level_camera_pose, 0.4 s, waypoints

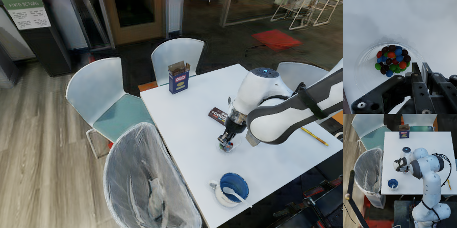R 231 604 359, -8 99 -7, -76 -11 -64, 10. Camera 672, 1 76 65, 100 -2 0
R558651340492599493424489436010

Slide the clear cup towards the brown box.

R560647341483597485427477436010
